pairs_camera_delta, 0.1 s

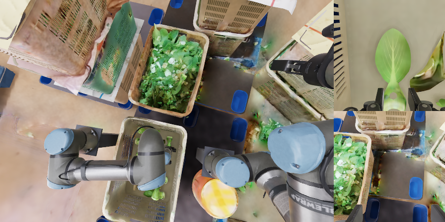R 378 -135 467, 11 -31 94, 99 16 -7, 88. L 11 307 1270, 8 1 100, -99 -10 8, 35. Camera 1533, -6 -18 -98

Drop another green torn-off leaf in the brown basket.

L: position x=+2 y=-1 z=+13 rotation rx=+0.0 ry=-0.1 rz=-0.2 grip=+1
